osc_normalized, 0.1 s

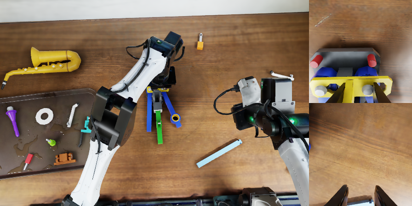R 272 -225 173, 47 13 -87, 26 -97 0, 28. L 416 -2 43, 0 -1 -100, 5 -100 1, 26. Camera 27 35 890, 36 -1 -93, -4 -100 0

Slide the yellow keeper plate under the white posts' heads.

[0.000, 0.000, 0.000, 0.000, 0.000, 0.000, 0.39, -0.002, -0.002, 0.000, 0.000, 0.000, 0.000, 0.53]
